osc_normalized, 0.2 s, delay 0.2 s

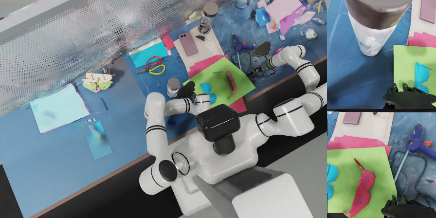R 248 -429 56, 13 15 -98, 17 -98 -12, 19. L 233 -83 57, 19 -15 -97, 18 -97 18, 19. Camera 74 185 1246, 15 -7 -99, -41 -91 0

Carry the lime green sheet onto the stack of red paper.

[0.011, -0.051, 0.102, -0.007, 0.001, -0.004, -0.99, -0.012, 0.049, 0.101, 0.002, -0.007, 0.001, -0.99]
